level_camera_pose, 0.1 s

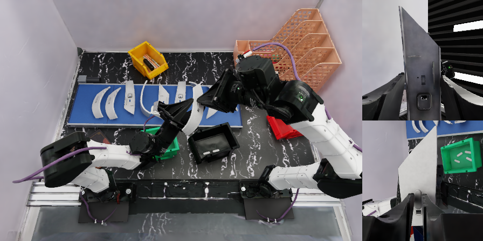R 70 555 378, -62 57 54, 67 74 -2, 9. L 44 578 373, 54 -49 68, -67 -74 0, 47. Camera 946, 1 87 49, 100 -1 0
R517639344438557554567574498009 L511645343554451568433426500047

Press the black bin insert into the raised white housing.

R517639344438557554567574499000 L511644343554451568432426500003
